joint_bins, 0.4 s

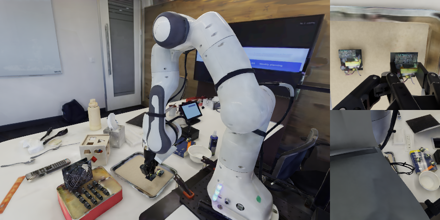R joints 6 39 -1 -150 -12 189 4, 362 54 65, -2 2 -100, -20 98 2, 34. Camera -131 487 664, 65 -68 -35, -70 -71 6

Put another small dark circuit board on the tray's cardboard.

126 136 130 133 128 131 130 0
